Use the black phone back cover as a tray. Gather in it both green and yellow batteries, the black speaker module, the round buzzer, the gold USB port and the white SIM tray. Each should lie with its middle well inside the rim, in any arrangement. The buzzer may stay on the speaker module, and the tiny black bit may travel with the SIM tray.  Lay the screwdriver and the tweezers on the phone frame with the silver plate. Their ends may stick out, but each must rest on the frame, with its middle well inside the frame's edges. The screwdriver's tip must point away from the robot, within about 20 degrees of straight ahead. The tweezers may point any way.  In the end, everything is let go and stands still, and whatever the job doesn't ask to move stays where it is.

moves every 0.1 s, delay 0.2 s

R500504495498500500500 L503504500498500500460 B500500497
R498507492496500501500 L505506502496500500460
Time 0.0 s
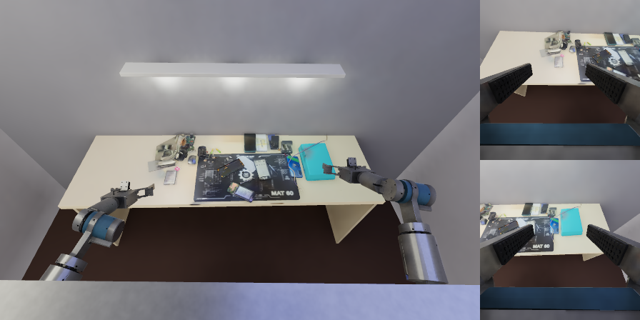C550 R600687402500566575600500500093e603639258 L401703386500568573600498501093e397641241 E500550

R498509490496500501500 L507507503496500500460
R499509490496500500500 L507506503496500500465
R499509490495500500500 L507507502495500500482
R498508490496501501500 L506507503496500500493
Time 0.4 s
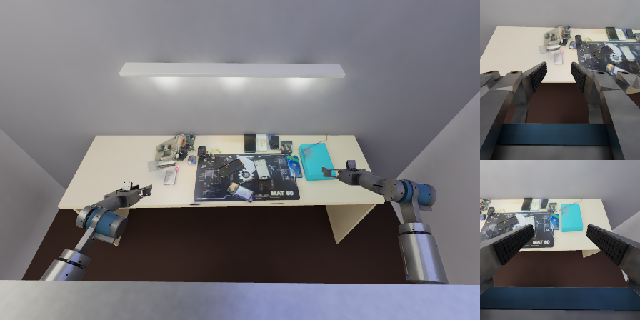C550 R600690399500570571600500500093e603639258 L403706386500572570600499501041e398641244 E500550

R498509490496501501500 L506507503496500500500
R498508491496500501500 L507507502496500500500
R498505494497500501500 L505503502
R499505494497500500500 L505504502497500500500
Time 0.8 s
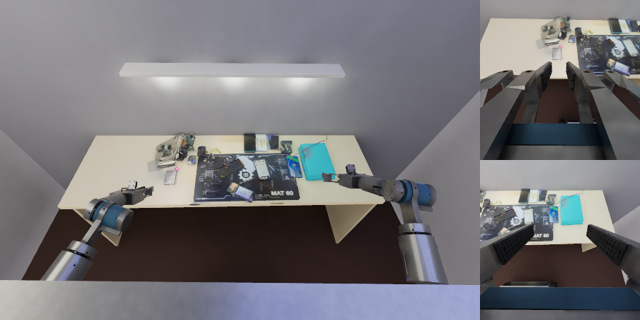C550 R600694394500575567600500500093e603639257 L406710386500576565600499501027e399641249 E500550

R498507492496500500500 L506506502495500500500
R498509490495500501500 L507506504495500500500
R499508490496500501500 L507506503496500500500
R499508490496501501500 L507506503496500500500
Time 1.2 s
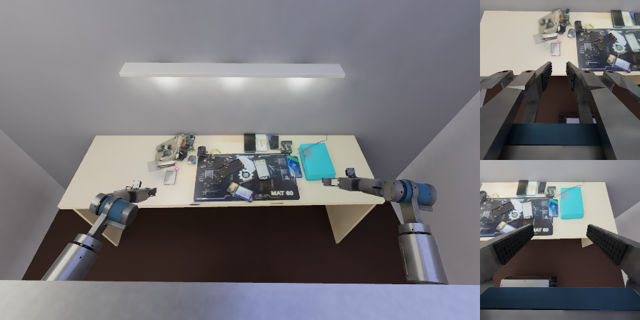C550 R600697390501578563600499500093e603639258 L408712386500579561600499501027e400641252 E500550

R498509490496501501500 L507507503496500500500
R498509491496500500500 L507506503496500500500
R498508491495500500500 L507506502495500500500
R498506493497500501500 L505503502497499500500
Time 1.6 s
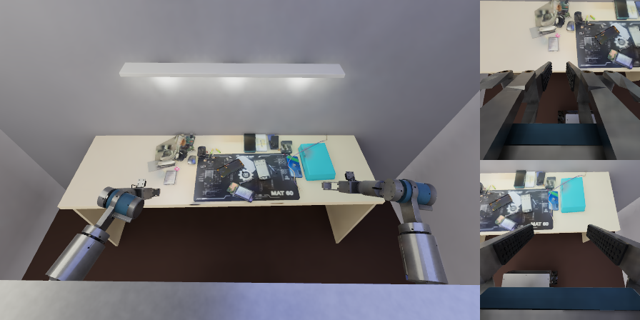C550 R600701386500582557600500500093e603639258 L411716387500583555600500501027e402640258 E500550

R498505494497500501500 L505503503497499500500e496497511
R498507492496500501500 L506506502496500500500e495496515
R498509490496500500500 L506506503496501500500
R498508490496501500500 L507506503496500500500
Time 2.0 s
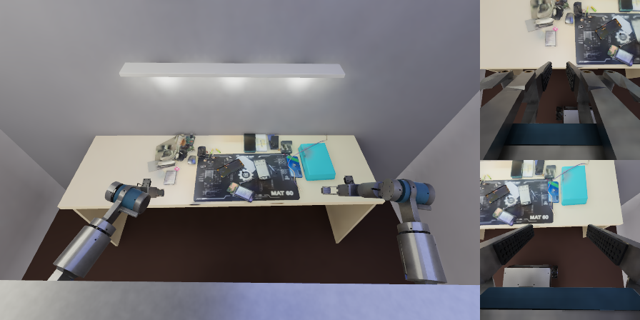C550 R599705381500586552600500500093e603639258 L414719387500586551600499501027e402639264 E500550

R498509490495501501500 L507506503496500500500
R498509491496500501500 L507507502495500500500
R498508491496500501500 L507506503495500500500
R498508490495500500500 L507505503496500500500
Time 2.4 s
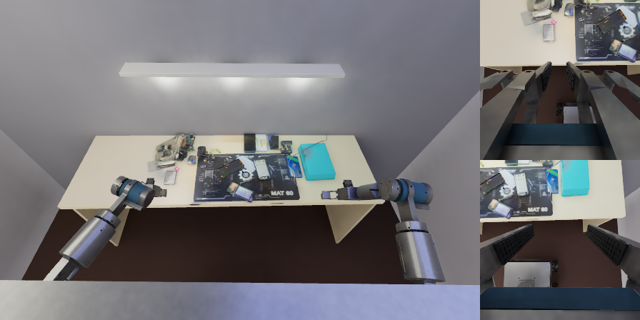C550 R599708377501589547600500499093e602639259 L416723387500589546600500501027e403637268 E500550

R498506493497500500500 L505503503e496495512
R498506494497500501500 L506503503497500500500e496494513
R498508491496501501500 L505506502496500500500
R498508490496501500500 L507505504496500500500
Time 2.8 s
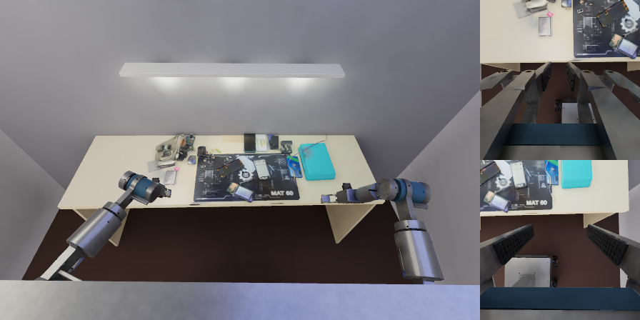C550 R599711373501591542600499500093e602639260 L420726387500591540600499500027e404635274 E500550

R498508490496500500500 L507505504496500500500
R498509490495500501500 L507505503496500500500
R498508491495500501500 L508505502496500500500
R498508491496500501500 L508505503496500500500e501487521
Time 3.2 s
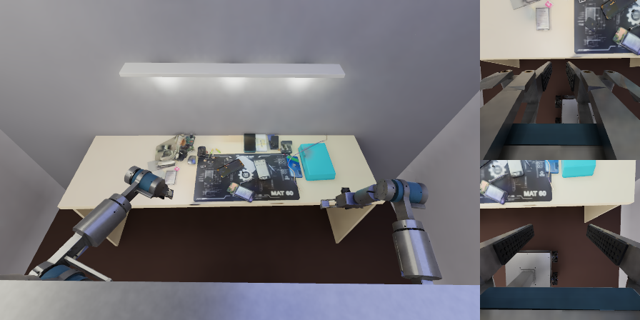C550 R599716368501594535600500500093e602638260 L421730387500594534600500501027e405631282 E500550

R498509490496500500500 L508505504495500500500e500486522
R498506494 L504503504497500500500
R498505494497501501500 L506502504498500500500
R498507491496501501500 L507505502496500500500
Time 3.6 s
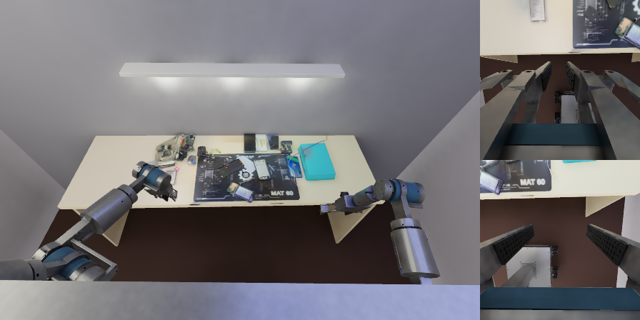C550 R599719364500596529600500500093e602638261 L424733388500596527600500500027e406626290 E500550

R498508491496500500500 L508505502496500500500
R498508491496500500500 L508503505496500500500
R497508491496500501500 L508505504496501500500e510471529
R497509490495500501500 L509504505496501499500
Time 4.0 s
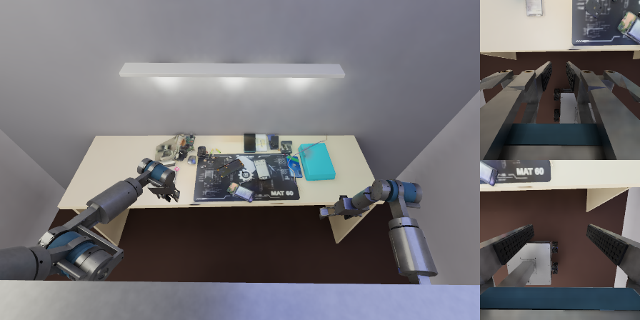C550 R599723360501597523600499500093e601638262 L426737387500598521600500501027e410620297 E500550

R498509490495501500500 L508504504496500500500
R498507491496501500500 L507501507497499500500
R498507494 L508503506498500500500e508498515
R498508495498500501500 L506504503497500500500e506502512
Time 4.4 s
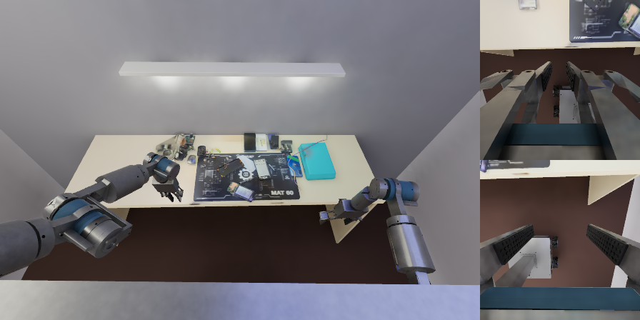C550 R598725355501599516600499500093e601639264 L430738389500599516600500500027e415608308 E500550

R498508493497500501500 L506504502496500500500
R498508493497500500500 L507505503497500500500
R498507495497500500500 L506504504497500500500
R498506495497500501500 L505504502497500500500
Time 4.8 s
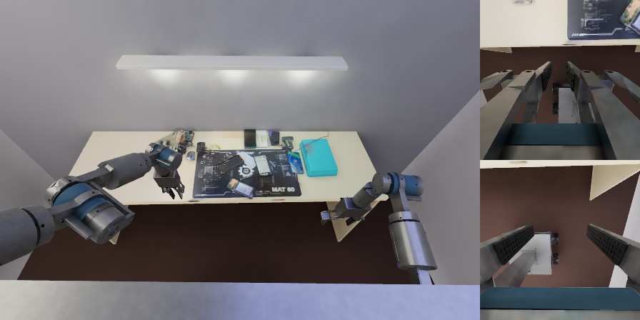C551 R597719345500599511600500500093e601638259 L431732383500599512600500500027e417601307 E500550

R498506496498501501500 L504504502497500500500e498517504
R499506497498501500500 L504503502e497516504
R499506497 L503504502498500500500
R498503497498500500500e500512504 L503502502
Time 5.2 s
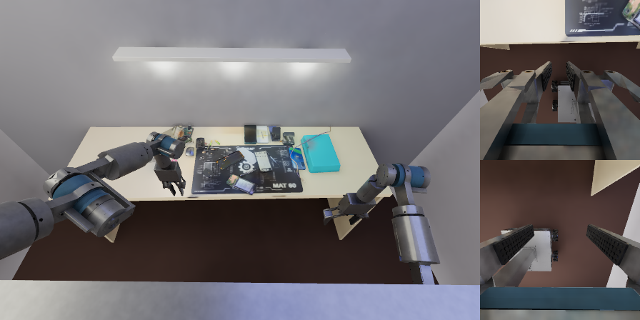C551 R595711341500600508600500500093e599636259 L433723382500600507600500499027e417596309 E500550

R498504497 L504502502498500500500e501509504
R498504498 L503501501
R499504498499500501500 L502502501499501500500
R499502498 L503500502
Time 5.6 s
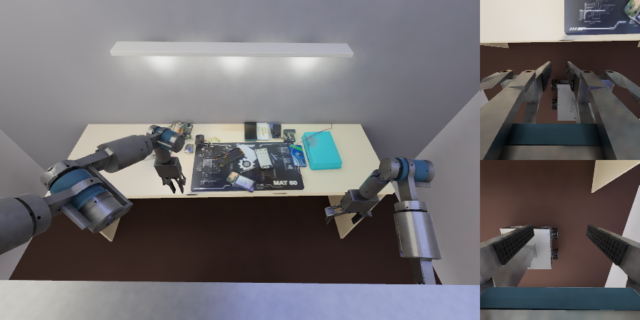C550 R596706342501600505600499500093e601635264 L434718385501600505600499500027e418592312 E500550

R498504498498501500500 L503501502498500500500
R498503498e500515507 L503500501e500508505
R498504498 L503502501
R499504498499500501500 L503502501499500500500
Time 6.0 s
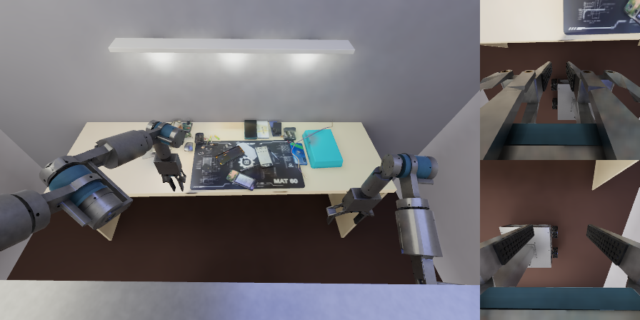C551 R597705340501600503600499501093e603637265 L435717382501600503600499500027e419592310 E500550

R498502499 L503501501
R498503498499500500500 L503501502498500500500
R499502497498500500500e500517509 L503500501e500508506
R499503500 L502501502
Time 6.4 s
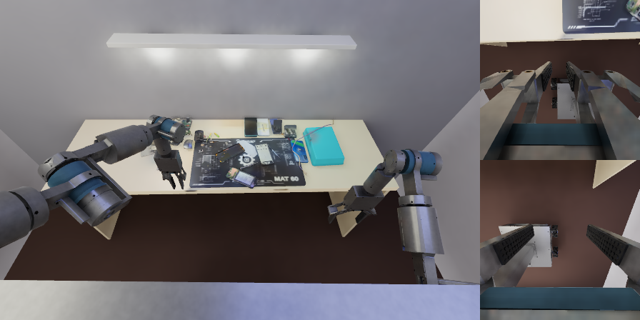C551 R596706338501600501600499499093e600641265 L436718385501600502600499498027e418596314 E500550

R498502501 L502500502
R498499501 L500498501
L501498501
L501498501
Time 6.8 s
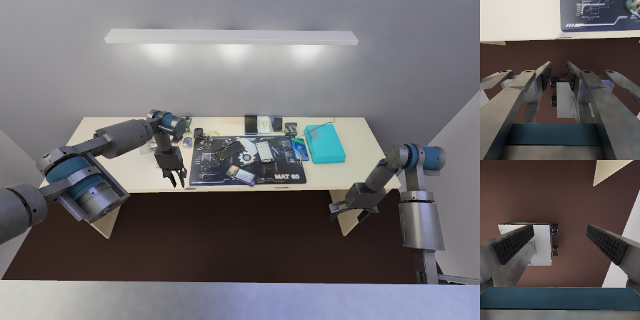C551 R598697338501600500600499500093e604635268 L439709385501600500600499499027e421587315 E500550

L501498501
hold
hold
L501501499500501500500e500502500
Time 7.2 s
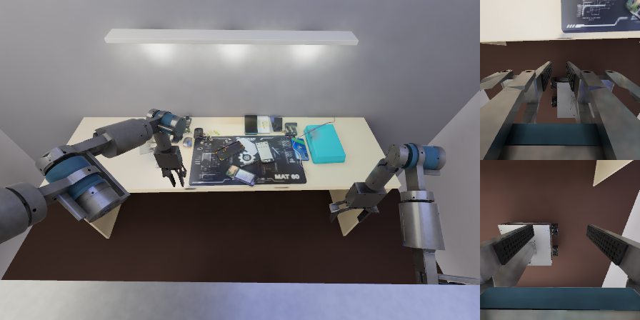C551 R598697339501600500600499500093e604635269 L439709385501600500600499499027e421587315 E500550

L505504496499504500500e499507498
L509508491499508500500e498513496
L511511485498511500500e495520493
L514514481498514501500e494526490
L515515477498516501500e492531486
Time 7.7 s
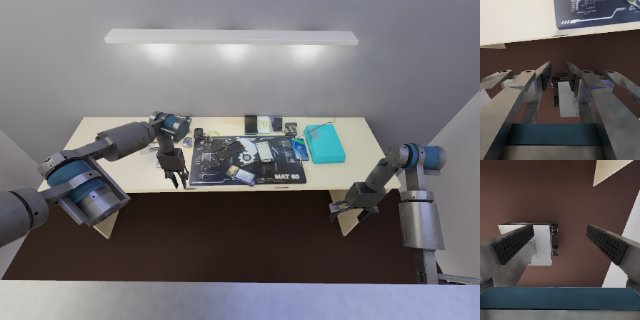C551 R598697339501600500600499500093e604635269 L442710383501600499599499490027e420591314 E500550

L518515473498518500500e493533483
L515514469498519500500e492534480
L515513467499519500500e492535476
L514511465499519500500e492535474
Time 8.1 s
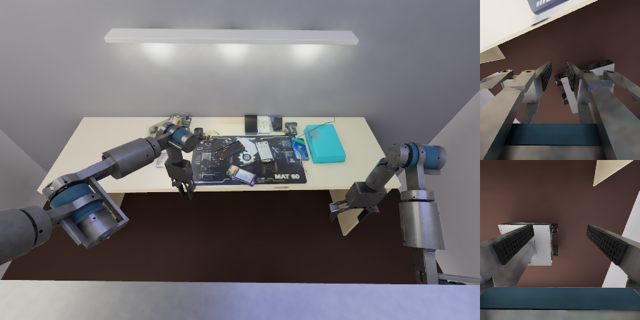C551 R598696339501600500600499500093e604635269 L449715374500600497595499468027e418601309 E500550

L511509462499519500500e493534471
L509507461500518500500e492533469
L507502462501517500500e492530468
L507497465501515499500e493527468
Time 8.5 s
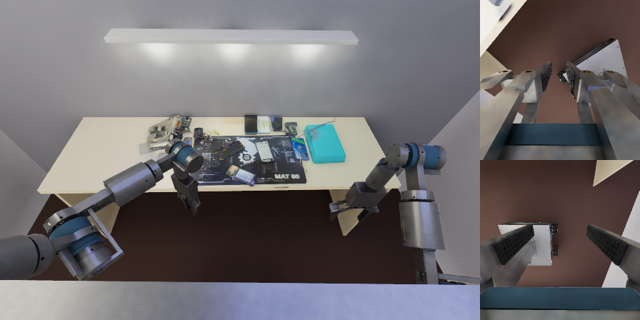C551 R598696339501600500600499500093e604635269 L455718358499600496579498439027e414617297 E500550

L502497464501514499500e493524467
L500495467501512499500e493521469
L497495469501510500500e494517472
L497495474501508500500e495513475
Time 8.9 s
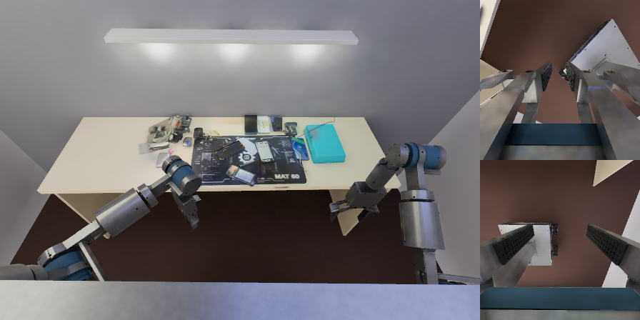C551 R598696339501600500600499500093e604635269 L457717343500600499563499423027e410629284 E500550

L497495478500506500500e497510479
L497497483500504500500e498507484
L498498491e498504490
L500500497e499501496
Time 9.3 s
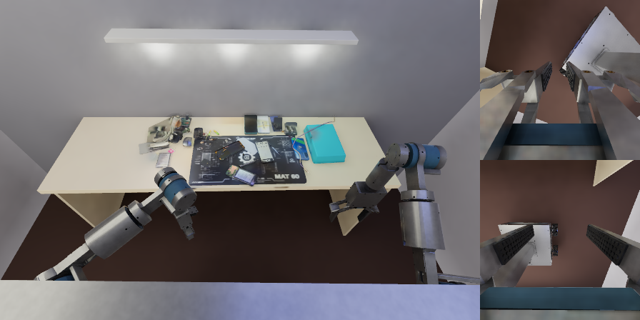C551 R598696339501600500600499500093e604635269 L456714334500600500555500416027e408634275 E500550

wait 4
B505498500
B510497500
B514495499
B517494499
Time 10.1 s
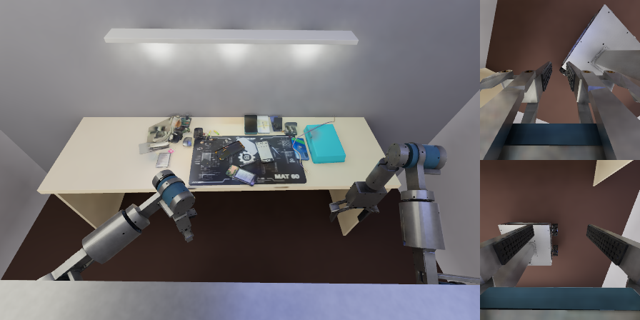C551 R598696339501600500600499500093e604635269 L456714332500600500553500415027e408636273 E500550

B518493499
B518493498
B518492498
B518492498
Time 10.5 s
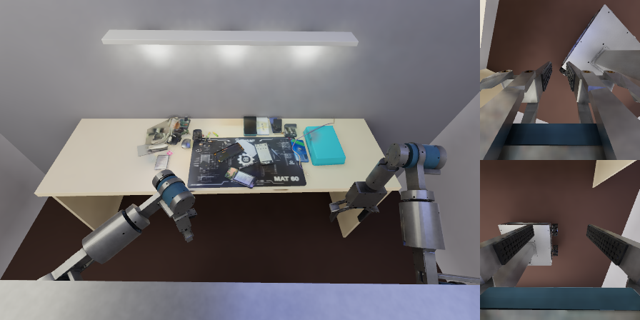C551 R599699342501600500600499501093e605638273 L456717334500600500554500416027e409639275 E500550

B518492498
B519493499
B519493499
B519493498
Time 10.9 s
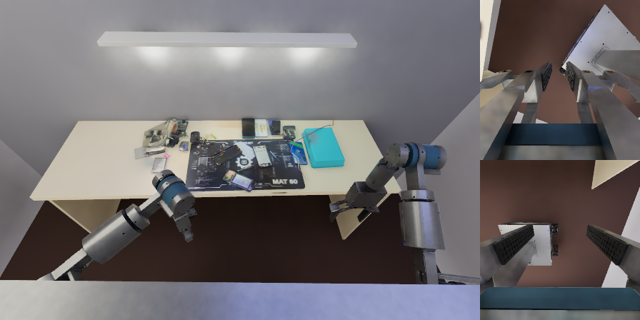C551 R598691340501600500600499499093e603629270 L455708335500600500553500415027e407630276 E500550

B518493498
B518492498
B518492498
B518492498
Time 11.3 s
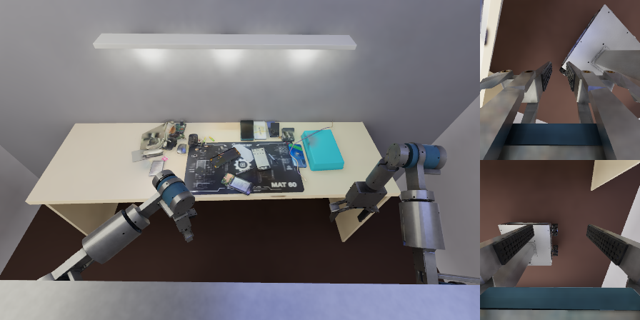C551 R596695340501600500600499500093e602634270 L454713333500600500554500416027e406635273 E500550

B518493498
B518493498
B518493499
B518493499
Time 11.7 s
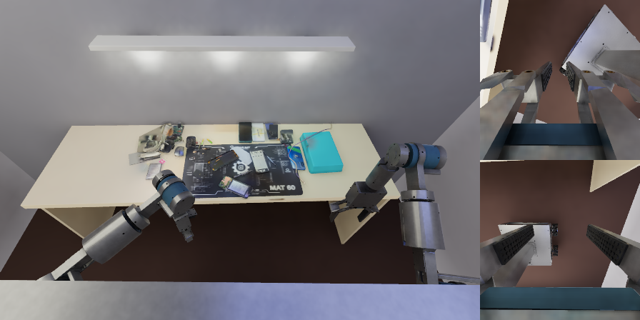C550 R596694341501600500600499500093e602633271 L454712333500600500554500416027e406634274 E500550

B518493498
B518493498
B519492498
B519492498
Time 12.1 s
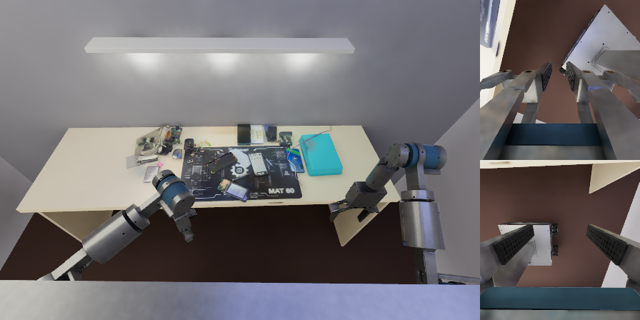C551 R598696345501600500600499501093e603635275 L455714336500600500554500416027e408636277 E500550

B519492498
B518493498
B518493498
B518493499
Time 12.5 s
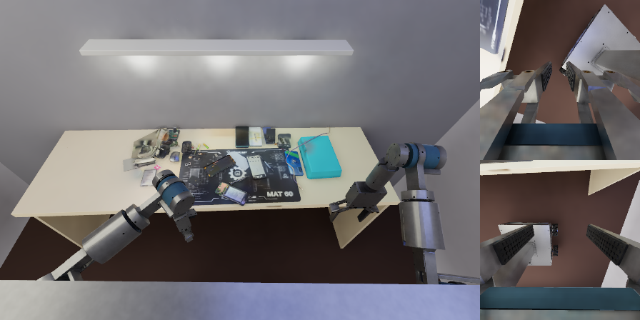C550 R600695339501600500600499500093e606633270 L458712332500600500554500416027e410634273 E500550

B518493499
B518492498
B518492498
B518492498
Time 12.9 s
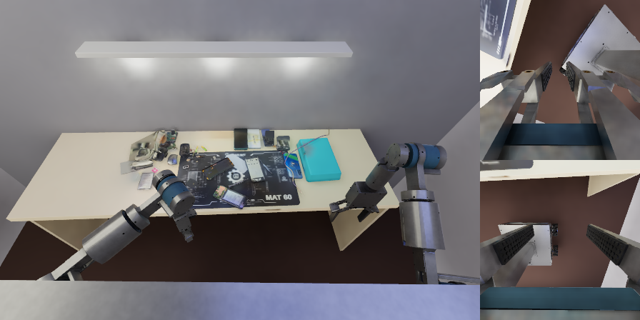C551 R598697336501600500600499500093e604635266 L456714328500600500554500416027e408636269 E500550

B518493498
B519493498
B519493498
B519493499
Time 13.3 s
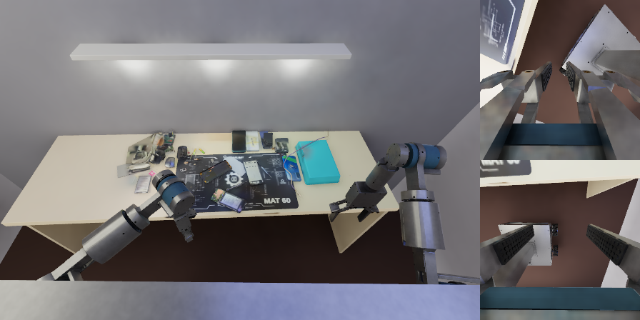C550 R598693343501600500600499501093e605631274 L456710335500600500554500416027e409632275 E500550

B518493499
B518493498
B518493498
B518492498
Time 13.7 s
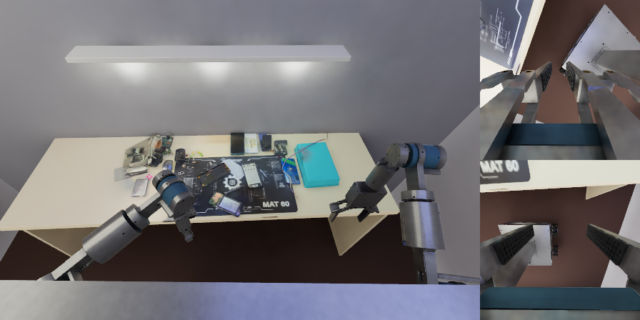C550 R598692343501600500600499499093e603631273 L456710338500600500553500415027e407632279 E500550

B518492498
B518492498
B518493498
B518493499
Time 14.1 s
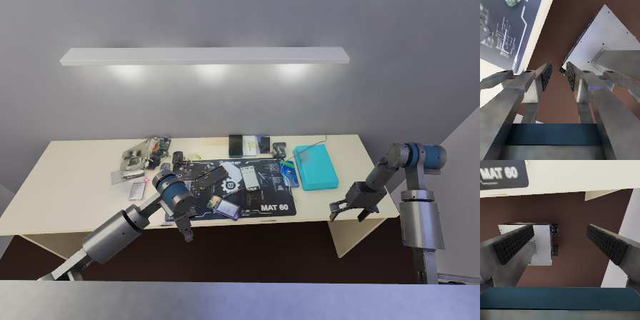C551 R601698340501600500600499500093e607636270 L459716333500600500553500415027e411637274 E500550

B519493499
B519493498
B519493498
B518493498
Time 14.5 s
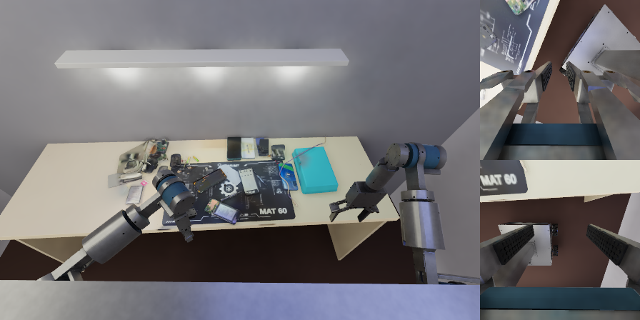C551 R598698339501600500600499500093e604636270 L456715332500600500554500416027e408637273 E500550

B518492499
B518492499
B518492498
B518493498
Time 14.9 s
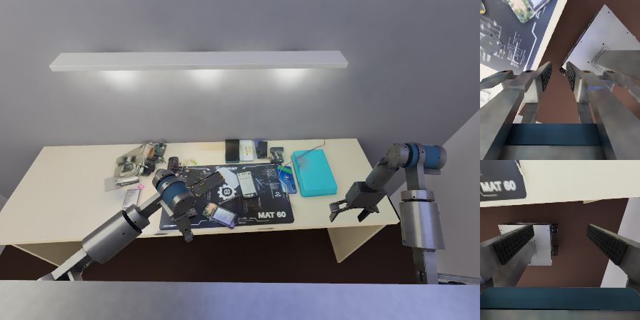C550 R600696340501600500600499500093e605634270 L457713332500600500554500416027e410635273 E500550

B518493498
B518493498
B518493498
B519493498
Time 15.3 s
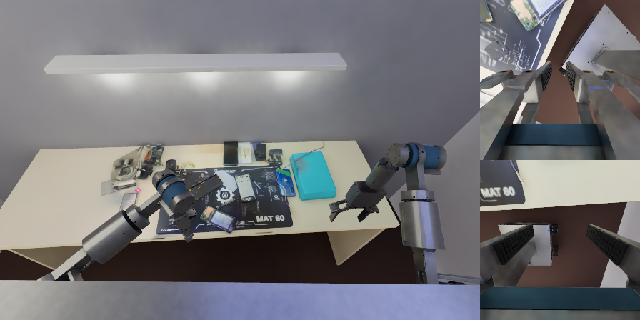C551 R593699337501600500600499500093e599638267 L451717330500600500553500415027e403639271 E500550

B519493498
B519492498
B518492499
B518492499
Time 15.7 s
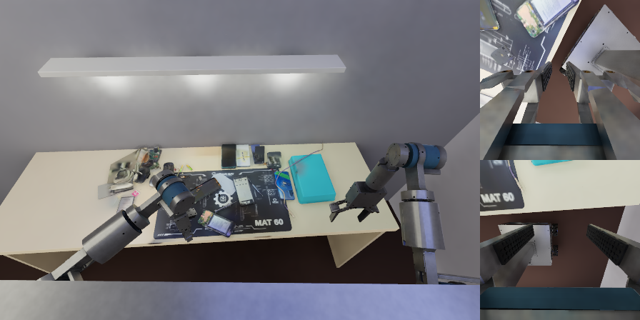C551 R597699337501600500600499500093e603637267 L455716330500600500554500416027e407638270 E500550

B518493498
B518493498
B518493498
B518493498
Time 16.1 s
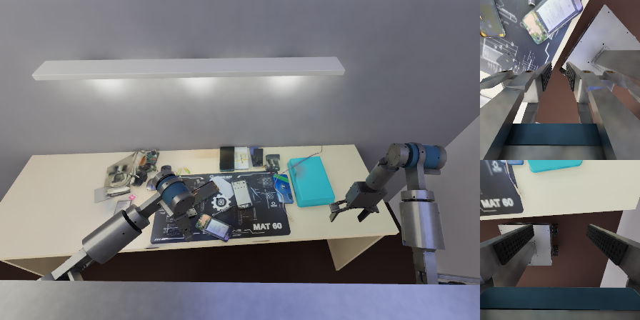C550 R597695340501600500600499500093e603633270 L455713333500600500553500415027e407634274 E500550

B518493498
B518493498
B519493499
B519492499
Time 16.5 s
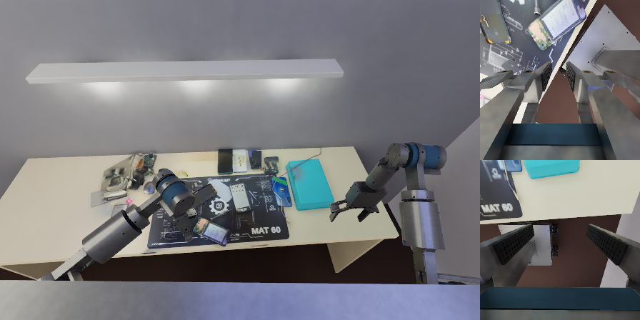C551 R597698339501600500600499500093e603636269 L455715332500600500553500415027e407637273 E500550

B519492498
B518492498
B518493498
B518493498
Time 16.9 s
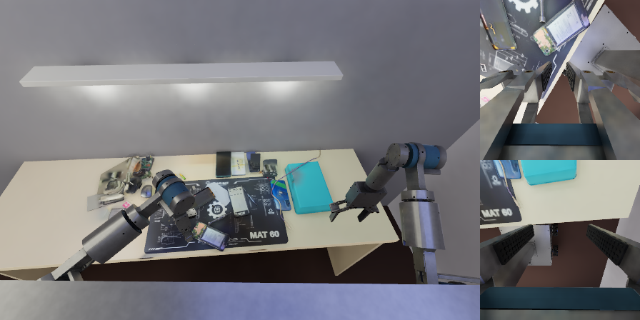C550 R592690342501600500600499499093e597629272 L450708336500600500553500415027e402630276 E500550

B518493498
B518493498
B518493499
B518493499
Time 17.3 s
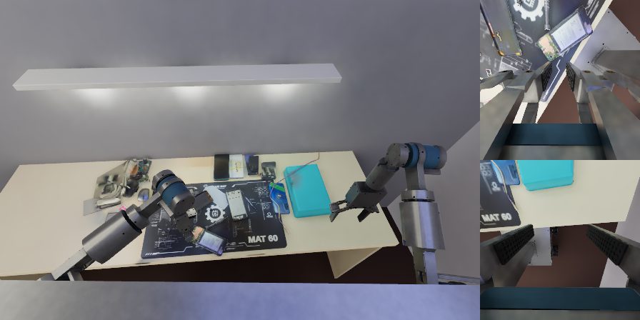C551 R597695339501600500600499500093e602633270 L454712332500600500554500416027e407634273 E500550

B518493498
B518492498
B519492498
B519492499
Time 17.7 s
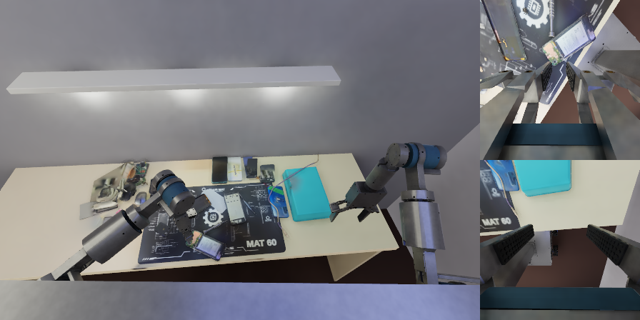C550 R600691341501600500600499500093e606630271 L457709333500600500554500416027e410631273 E500550

B519493498
B518493498
B518493498
B518493498
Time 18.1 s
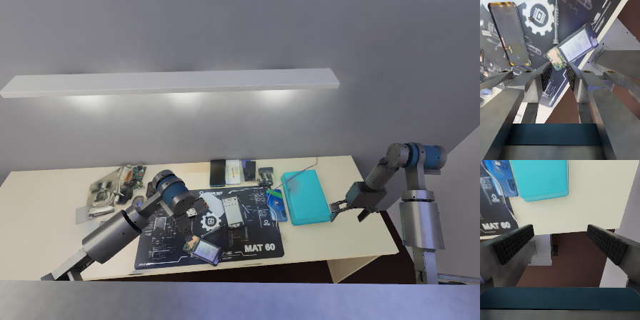C551 R593696339501600500600499501093e600634269 L451713330500600500554500416027e404635270 E500550

B518493499
B518493499
B518493498
B518493498
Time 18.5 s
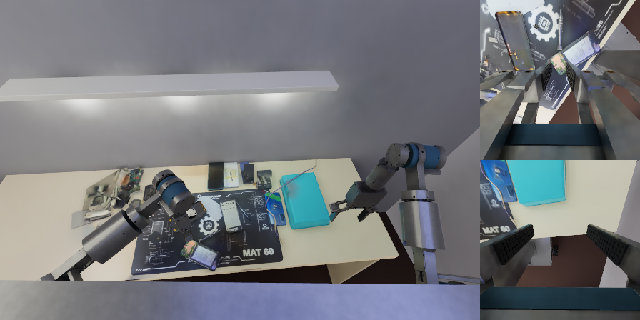C551 R597697338501600500600499500093e602636268 L454715330500600500554500416027e407637271 E500550

B518492498
B518492498
B519492498
B519493498
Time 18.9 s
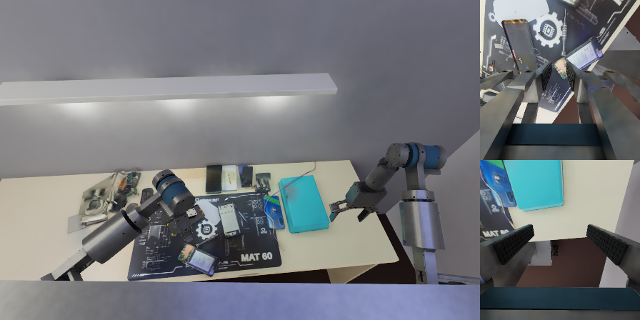C551 R599696340501600500600499500093e605634270 L456713332500600500554500416027e409635272 E500550

B519493499
B518493498
B518493498
B518493498
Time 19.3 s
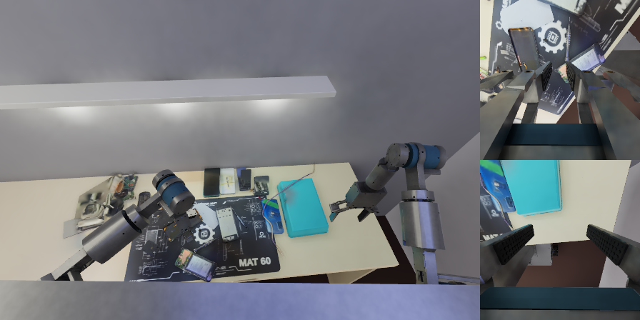C551 R598697339501600500600499499093e603636269 L455715333500600500553500415027e407637274 E500550

B518493498
B518493499
B518493499
B518492498
